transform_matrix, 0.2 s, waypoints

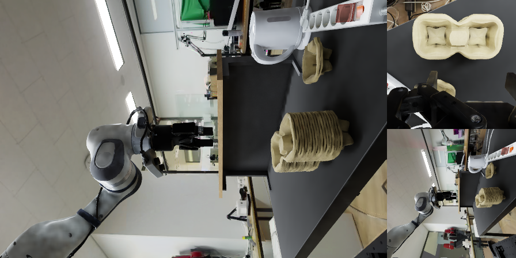R 412 -142 312, 2 2 -100, 41 91 2, 87. Camera -30 -588 298, 73 68 11, 7 9 -99
matrix: -0.913 0.407 0.018 0.412 0.408 0.913 0.018 -0.142 -0.009 0.024 -1.000 0.312; gripper: 0.087

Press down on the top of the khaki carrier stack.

matrix: -0.912 0.410 0.000 0.405 0.410 0.912 0.002 -0.143 0.001 0.002 -1.000 0.324; gripper: 0.088
